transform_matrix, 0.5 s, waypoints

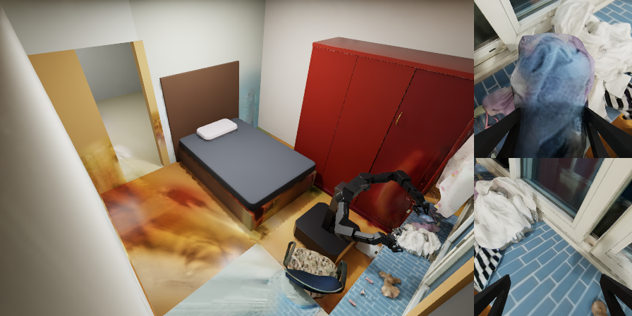R 664 -357 211, 70 58 -41, 70 -68 23, 99. L 668 200 161, 65 -43 -63, -59 -80 -7, 69. Base. Camera 663 -1976 1852, -62 50 -61, 63 78 0
right matrix: 0.147 0.699 0.700 0.664 0.448 -0.678 0.583 -0.357 0.882 0.228 -0.413 0.211; gripper: 0.099
left matrix: 0.470 -0.594 0.652 0.668 -0.419 -0.801 -0.428 0.200 0.777 -0.072 -0.626 0.161; gripper: 0.069
base: 0.000 0.000 0.000

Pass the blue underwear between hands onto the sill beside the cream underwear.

right matrix: -0.007 0.821 0.570 0.663 0.524 -0.483 0.702 -0.290 0.852 0.304 -0.427 0.226; gripper: 0.100
left matrix: 0.233 -0.815 0.531 0.667 -0.590 -0.552 -0.589 0.143 0.773 -0.176 -0.609 0.182; gripper: 0.028
